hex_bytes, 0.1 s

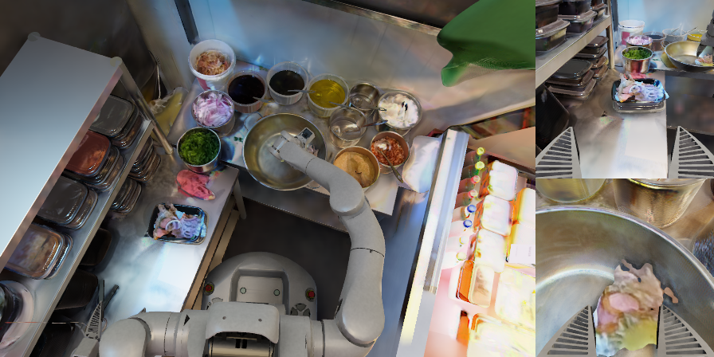R 140 1361 597, 27 92 29, 72 0 -69, 79. L -431 1129 7, 11 57 82, 99 0 -14, 119. Camera 1407, 0 94 34, 100 0 0

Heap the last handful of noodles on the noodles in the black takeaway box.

7E980381C80080080056580080080080080080002F
